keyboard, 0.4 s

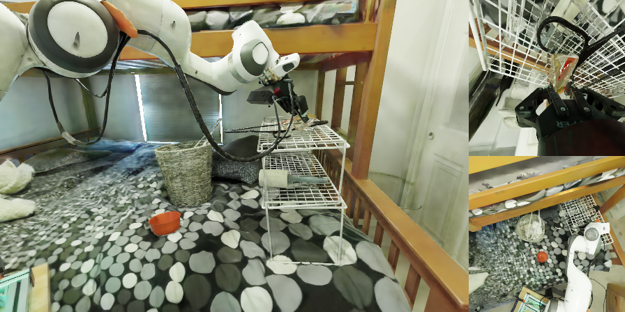R 229 117 788, 59 79 17, -34 5 94, 34. Camera 528, 0 30 95, 100 1 0

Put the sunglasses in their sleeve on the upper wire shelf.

> a1 f12 x34
